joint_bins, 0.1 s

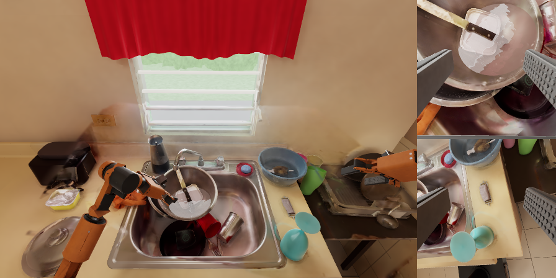R joints 142 -57 -72 -107 48 133 24, 477 -451 308, 54 20 -81, -18 -92 -35, 73. L joints -108 -100 120 -109 -4 96 16, 566 152 118, 44 -33 -84, -72 -68 -11, 71. Torso joints 60. Base. Camera 49 -1 761, 81 0 -59, 0 -100 0

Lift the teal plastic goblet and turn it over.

128 128 128 128 128 128 128 255 138 126 145 127 125 109 130 254 128 128 128 128
